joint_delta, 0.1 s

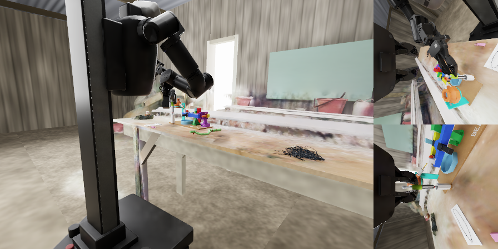R joints -38 -20 64 -114 115 -38 53, 454 139 159, 72 48 -50, -55 84 1, 19. L joints 73 113 75 -109 -102 -29 46, 430 99 314, -1 -83 -57, 97 13 -20, 34. Camera -577 -840 258, 76 62 -18, 63 -77 0

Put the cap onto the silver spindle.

R503500503504506505497486 L500500500500500500500501
